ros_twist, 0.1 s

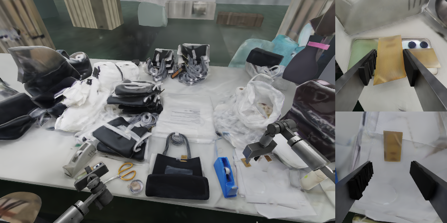R 584 -525 71, 1 0 -100, 27 -96 1, 55. L 517 461 33, 51 45 -73, 67 -74 1, 37. Base. Camera 60 -2 966, 73 0 -68, 0 -100 0

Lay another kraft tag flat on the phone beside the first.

right_twist: {linear: {x: 0.013, y: -0.027, z: -0.003}, angular: {x: -0.06, y: 0.05, z: -0.11}}
right_gripper: {position: 0.056}
left_twist: {linear: {x: 0.003, y: 0.007, z: -0.063}, angular: {x: 0.00, y: 0.00, z: 0.00}}
left_gripper: {position: 0.032}
cmd_vel: {linear: {x: 0.000, y: 0.000}, angular: {z: 0.00}}
